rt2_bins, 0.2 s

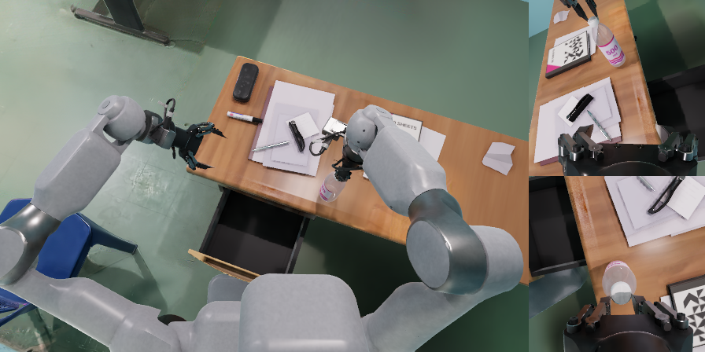R 436 -203 203, 0 0 -100, 87 -50 0, 28. L 484 139 236, 5 -65 -76, -83 40 -39, 87. Camera 73 16 1233, 33 0 -95, 2 -100 1

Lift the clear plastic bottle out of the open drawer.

0 128 128 126 128 128 128 255 128 128 128 128 128 128 1
